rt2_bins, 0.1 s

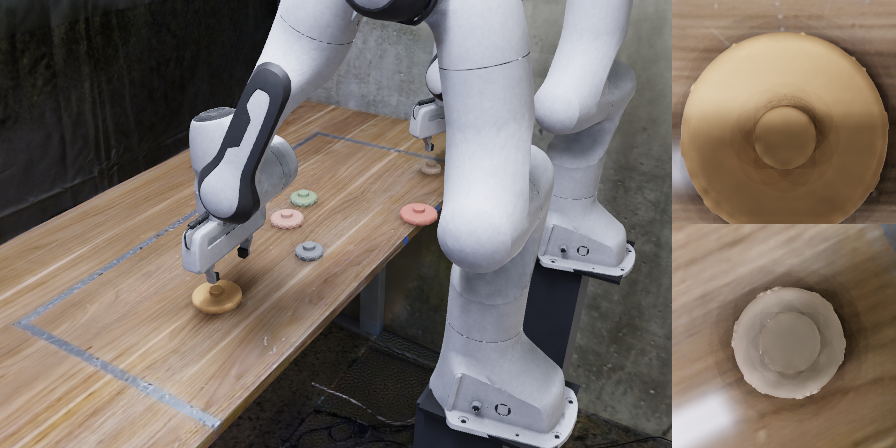R 342 -428 100, 2 -2 -100, -46 -89 1, 78. L 466 269 95, 0 0 -100, 4 -100 0, 78. Camera -216 1042 757, 44 -75 -50, -86 -51 0

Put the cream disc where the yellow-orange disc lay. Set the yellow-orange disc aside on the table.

0 129 126 128 128 127 128 1 128 128 128 128 128 128 0
